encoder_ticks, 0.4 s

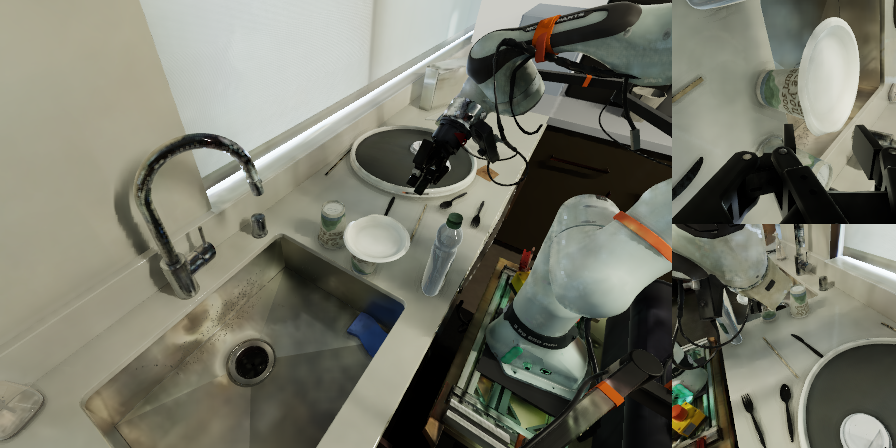R joints 7 -33 -42 -149 27 106 -23, 343 -55 367, 15 75 -64, 22 61 76, 46. Camera 138 558 824, 42 -59 -68, -81 -58 0
2124,1671,1568,354,2352,3258,1783,46

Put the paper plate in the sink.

2198,1738,1453,338,2434,3249,1620,46
